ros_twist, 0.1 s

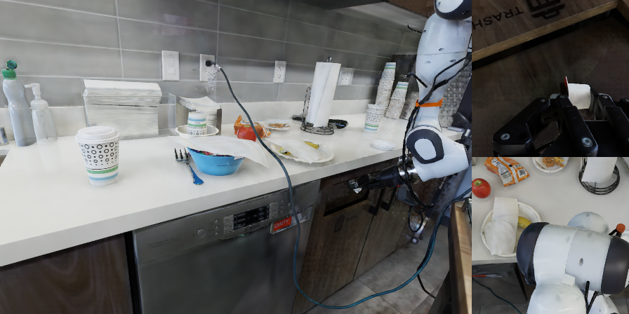R 392 -247 -133, 78 -1 -62, 34 85 41, 27. Camera 253 732 291, 56 -74 -36, -78 -62 7

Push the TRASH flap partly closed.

twist: {linear: {x: 0.112, y: -0.040, z: -0.067}, angular: {x: -0.13, y: -0.37, z: -0.09}}
gripper: {position: 0.000}
